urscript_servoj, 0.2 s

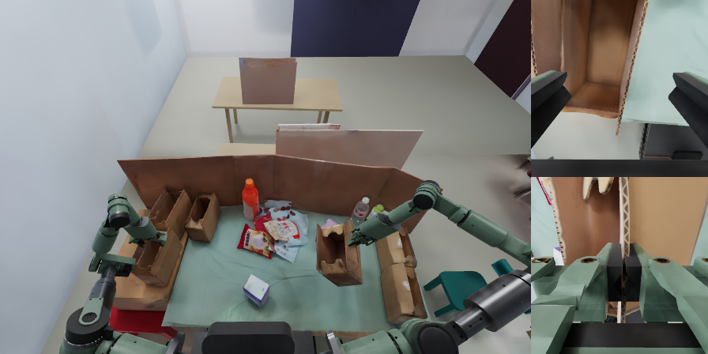R joints 14 11 1 -111 119 75 54, 373 -373 353, 5 40 -92, -13 -91 -40, 2. L joints 35 62 -79 -110 -72 142 -67, 414 457 270, 1 0 -100, 4 -100 1, 75. Camera -77 -31 1254, 67 0 -75, -1 -100 -1
servoj([0.2456, 0.1838, 0.0091, -1.9350, 2.0723, 1.3130, 0.9478]) # right
rq_move(248) # right
servoj([0.6030, 1.0890, -1.3751, -1.9204, -1.2535, 2.4777, -1.1667]) # left
rq_move(0) # left

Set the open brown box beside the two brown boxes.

servoj([0.0575, 0.1174, -0.0106, -1.9333, 2.0311, 1.1820, 0.7849]) # right
rq_move(255) # right
servoj([0.6030, 1.0932, -1.3731, -1.9259, -1.2557, 2.4798, -1.1760]) # left
